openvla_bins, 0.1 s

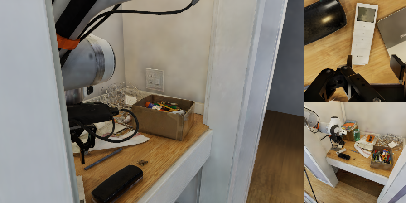R -213 159 523, -5 95 30, -87 11 -49, 63. Camera 413, 0 -94 -33

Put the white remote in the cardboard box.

127 128 128 129 131 128 184
